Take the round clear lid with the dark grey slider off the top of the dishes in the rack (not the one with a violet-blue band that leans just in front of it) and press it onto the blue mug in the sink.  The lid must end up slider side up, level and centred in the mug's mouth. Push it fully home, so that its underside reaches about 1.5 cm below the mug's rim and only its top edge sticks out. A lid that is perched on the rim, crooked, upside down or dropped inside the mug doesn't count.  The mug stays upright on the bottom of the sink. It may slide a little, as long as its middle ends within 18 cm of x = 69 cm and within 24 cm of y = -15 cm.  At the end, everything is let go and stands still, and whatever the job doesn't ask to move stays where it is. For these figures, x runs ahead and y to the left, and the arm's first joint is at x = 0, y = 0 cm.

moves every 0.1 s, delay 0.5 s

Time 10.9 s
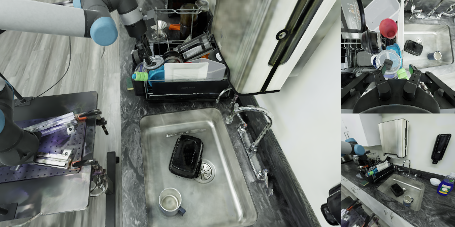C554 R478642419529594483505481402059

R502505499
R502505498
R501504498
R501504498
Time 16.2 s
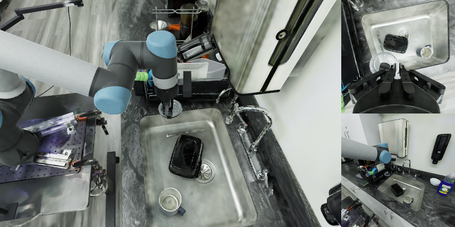C554 R498660355505600494495494400009

R483546449503502502491
R490522479
R496508495
R498504501
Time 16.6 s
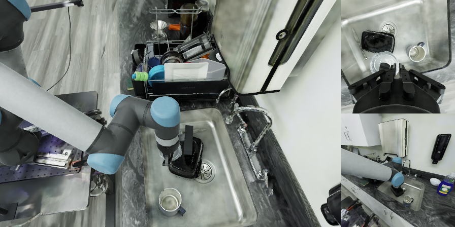C554 R497683328502600498490498401009

R498504501
R498504501
R499502500
hold
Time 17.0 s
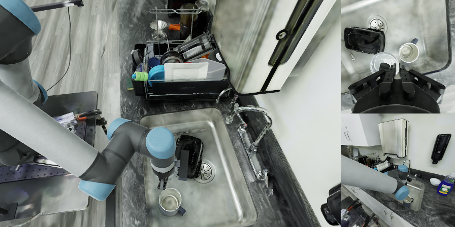C554 R493694314500600500488500401009

hold
hold
R507513477
R516536432
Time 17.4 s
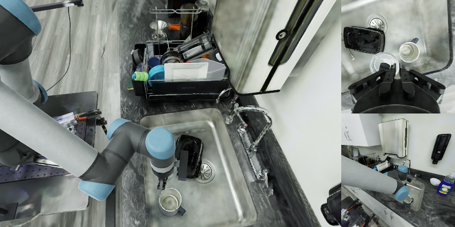C554 R493695314500600500488500401009

R518547412
R510532440
R503510481
hold
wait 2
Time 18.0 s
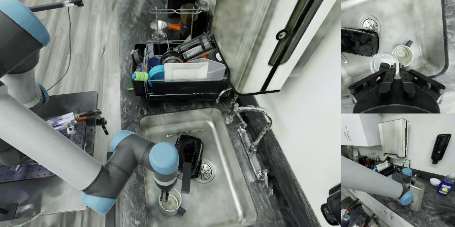C554 R496702301500600500488500401009

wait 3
R501502500
R500506500
R500508500
R500509500
R499508501
R499507501
R499505501
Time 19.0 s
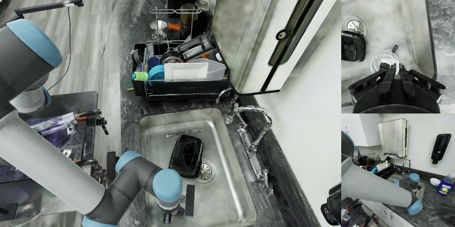C554 R498708291500600500488500401009

R499505501
R499504501500500500514
R499503501500500500513
R499503501500500500513
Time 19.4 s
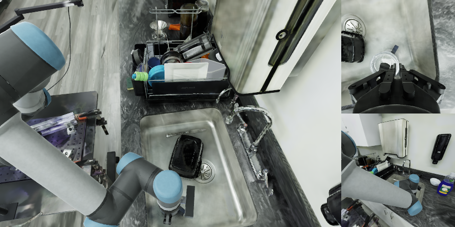C554 R498710291500600500488500401009

R499502501
R499498501
R499494501
R500492505500500501522
